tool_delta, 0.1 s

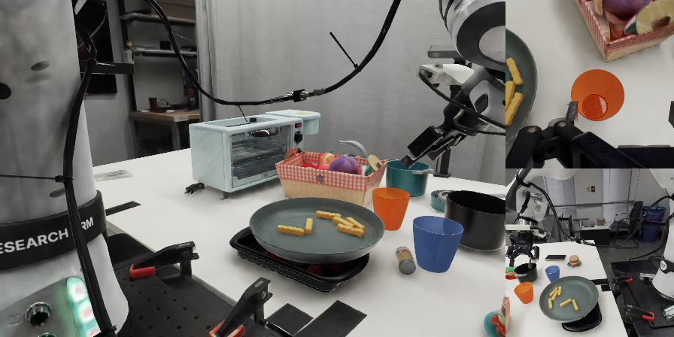R 335 178 685, -34 77 54, 83 -3 56, 87. Camera 335, -1 26 97, 100 3 0

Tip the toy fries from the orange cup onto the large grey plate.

R501483494503496501501
